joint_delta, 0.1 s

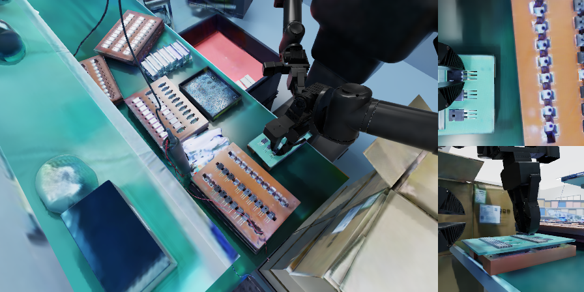R joints 40 -34 30 -131 -88 5 14, 229 20 76, 66 75 0, 0 0 -100, 9. L joints 83 141 70 -115 156 13 69, 409 79 53, 21 -2 -98, -7 -100 0, 15. Camera 780 220 757, -30 -35 -89, -75 66 -1

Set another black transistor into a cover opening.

R500500500500500500500501 L503500498501496498499485
